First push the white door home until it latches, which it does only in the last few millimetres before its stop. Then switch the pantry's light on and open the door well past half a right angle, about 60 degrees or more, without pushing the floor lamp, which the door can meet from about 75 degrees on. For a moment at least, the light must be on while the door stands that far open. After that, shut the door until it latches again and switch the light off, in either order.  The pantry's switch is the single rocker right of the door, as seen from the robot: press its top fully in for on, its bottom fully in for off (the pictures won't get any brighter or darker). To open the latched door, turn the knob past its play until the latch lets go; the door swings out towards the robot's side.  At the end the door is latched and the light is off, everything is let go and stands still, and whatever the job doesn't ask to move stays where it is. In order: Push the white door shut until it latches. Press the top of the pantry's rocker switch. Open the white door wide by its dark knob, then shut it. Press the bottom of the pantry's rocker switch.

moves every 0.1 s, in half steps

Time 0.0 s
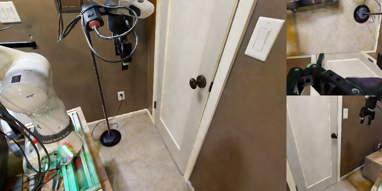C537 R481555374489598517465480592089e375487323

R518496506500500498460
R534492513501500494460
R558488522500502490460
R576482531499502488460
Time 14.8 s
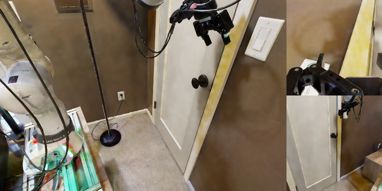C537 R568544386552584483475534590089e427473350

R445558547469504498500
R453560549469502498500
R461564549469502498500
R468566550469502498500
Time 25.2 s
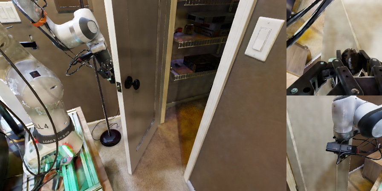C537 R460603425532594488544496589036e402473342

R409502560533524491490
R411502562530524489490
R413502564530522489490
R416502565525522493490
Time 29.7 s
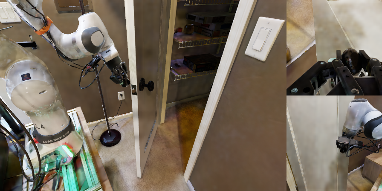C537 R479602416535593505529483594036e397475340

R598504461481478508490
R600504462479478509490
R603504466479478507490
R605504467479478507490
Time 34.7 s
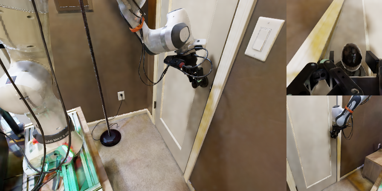C537 R567597411540592494466521592058e453482361

R468362454507504496500
R470354435511504496500
R478362419513506493500
R485372409515506495500
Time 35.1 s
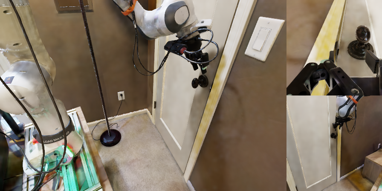C537 R567576403544590498470517594058e441476356

R496382405515504493500
R508390404515504493500
R520396402517504492500
R530400403519504492500
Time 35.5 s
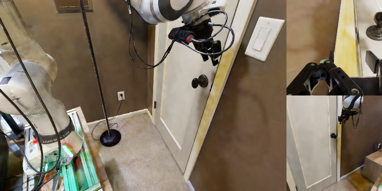C537 R569559387549587502475511596058e430473351

R541406405520504490500
R552406409520502488500
R561414423518502488500
R566422437516502490500
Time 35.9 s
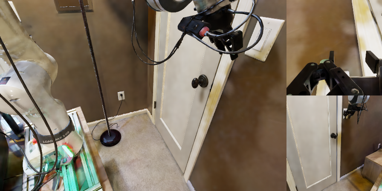C537 R575546372555583508479504598058e427473348

R563440458513500493500
R560454475508496498500
R547476492504496501500
R535490503503494503500
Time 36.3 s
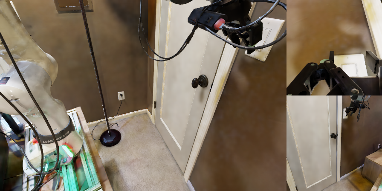C537 R581539366558581510481502598058e428473347

R526498509503496503500
R521498510503496503500
R516496509503496503500
R516496509503496503500
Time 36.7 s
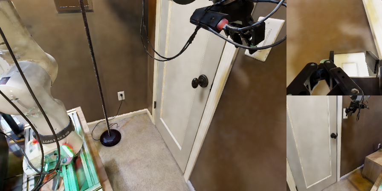C537 R582539366557581510480502598058e430473347

R514496507503496503500
R511498506
R507500505
hold
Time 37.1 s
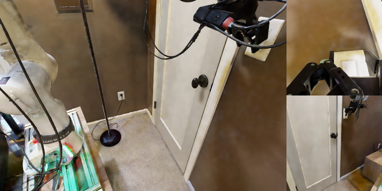C537 R584539367556582512479500598058e432473348

hold
R496500501
R494500501
R494500501
R494500501
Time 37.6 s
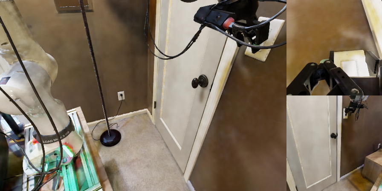C537 R584539367556582512479500598058e432473348

R496500501
R496500499
R496500499
R496500499
R496500499
R496500499
R496500499
R496500499
R496500501
R496500501
R496500501
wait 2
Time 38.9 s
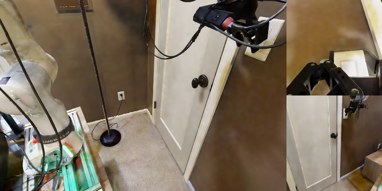C537 R584539367556582512479500598058e431473348

R505500503500500500460
R511500504500500500460
R511500504500500500460
R517500504500500500460
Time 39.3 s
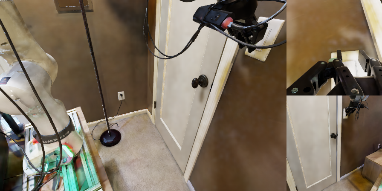C537 R584539368556582512478500598030e431473348

R524500507500500500465
R526500507500500500475
R533500509500500500485
R539500510
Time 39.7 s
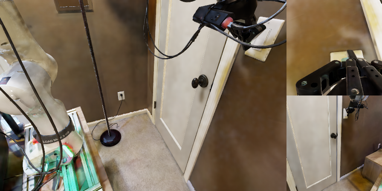C537 R584539368556582512478500598000e432473348

R541500510
R543500509
R543500511
R543500511
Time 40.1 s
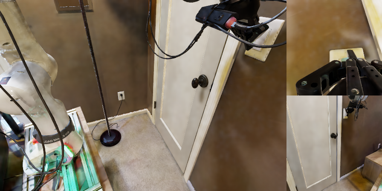C537 R586539369556582512478501598000e434474348

R543500511
R543500511
R541500512
R541500512
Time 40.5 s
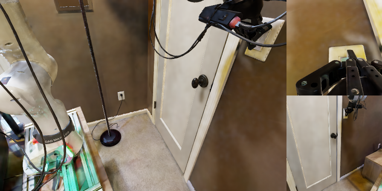C537 R589539370556582512478501597000e436474349

R543500511
R541500512
R543500511
R546500513
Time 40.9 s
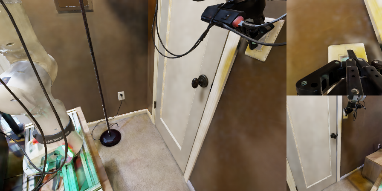C537 R590539370555582512477501597000e438475349

R548500514
R548500514
R500500500500500500500
hold
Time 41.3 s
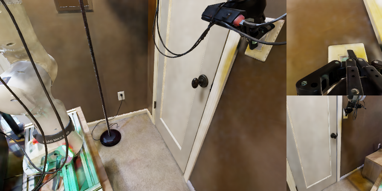C537 R590539370555583512477501597000e438475349

hold
hold
R478490492500500500540
R455480483500500500540
R424458471500500500540
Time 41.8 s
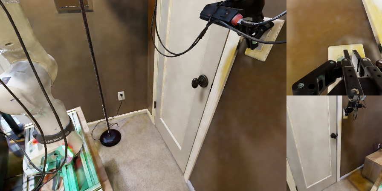C537 R588538370555583512477500597017e435474349

R399438460500500500540
R386426455500500500540
R384422455498500500540
R404440463498500500540
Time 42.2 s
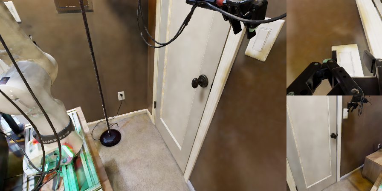C537 R574527365555582513477499597055e421472346

R428458468498500500539
R460484476496500501529
R484500481496500501520
R499506484496500501510
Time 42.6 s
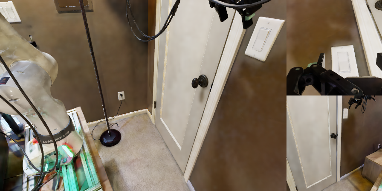C537 R566522363555582514477499597089e412472344

R505508487
R507504486
R507502486
R508500488
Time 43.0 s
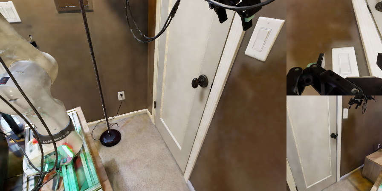C537 R566523362555583514477499597089e412472344

R508500490
R507500494
R507500496
R506500499
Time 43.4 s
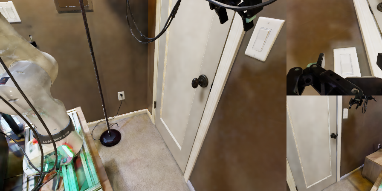C537 R566523362555583513477500597089e412472344

R506498501
R506496501
R506496501
R504496501
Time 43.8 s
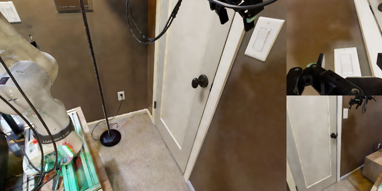C537 R567523361555583513477501597089e413472344

R504496501
hold
hold
hold
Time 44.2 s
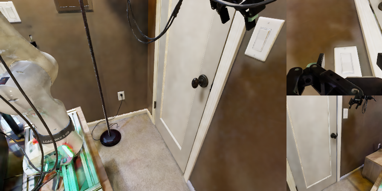C537 R567523361555583513477501597089e413472344

hold
hold
hold
hold
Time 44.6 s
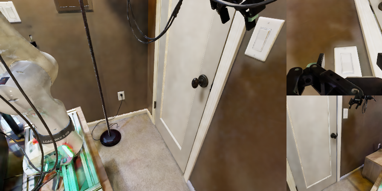C537 R567523361555583513477501597089e413472344

hold
hold
hold
hold
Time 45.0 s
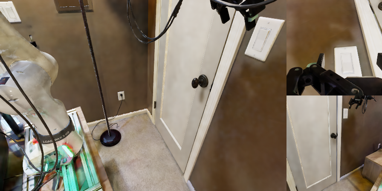C537 R567523361555583513477500597089e413472344

hold
hold
hold
hold
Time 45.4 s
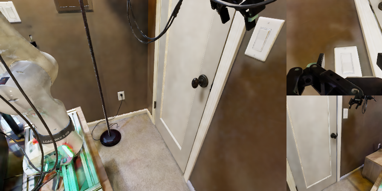C537 R567523361555583513477500597089e413472344

done
